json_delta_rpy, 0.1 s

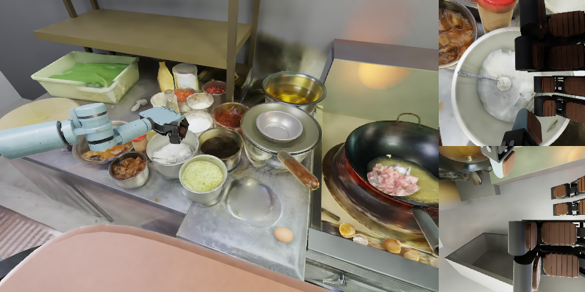R 263 -658 460, 63 -77 6, -58 -53 -62, 75, tips -75 -64 115, -92 -149 119, -71 -164 115, -14 -81 60, 6 -92 53. L 528 330 128, -23 -2 -97, 96 15 -23, 8, tips -72 86 96, -67 101 100, -45 113 101, -12 83 61, 8 91 52. Base. Head 18 46. Camera 57 17 671, 66 21 -72, 30 -95 0

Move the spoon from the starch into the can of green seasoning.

{"right": {"grip": 0.54}, "left": {"position": {"x": -1.2, "y": 6.4, "z": 4.7}, "rotation": {"roll": 5.7, "pitch": 0.7, "yaw": 3.2}, "grip": 0.14, "index": {"index_x": -0.9, "index_y": 2.4, "index_z": 1.5}, "middle": {"middle_x": -0.9, "middle_y": 2.6, "middle_z": 1.4}}}
